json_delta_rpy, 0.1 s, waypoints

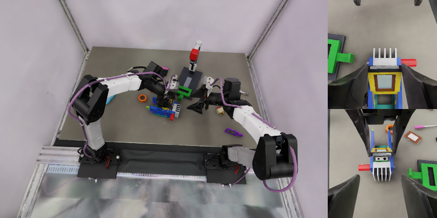R 248 -125 171, 24 94 -25, 97 -25 -3, 68. L 271 -39 117, -19 -84 -51, -98 21 2, 56. Camera -192 -1 869, 49 1 -87, 4 -100 2

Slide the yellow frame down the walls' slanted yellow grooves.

{"right": {"position": {"x": -0.1, "y": 0.0, "z": -0.1}, "rotation": {"roll": 0.1, "pitch": 0.2, "yaw": -0.2}}, "left": {"position": {"x": 1.4, "y": 11.9, "z": -11.9}, "rotation": {"roll": -0.8, "pitch": -0.1, "yaw": -0.2}, "grip": 0.48}}
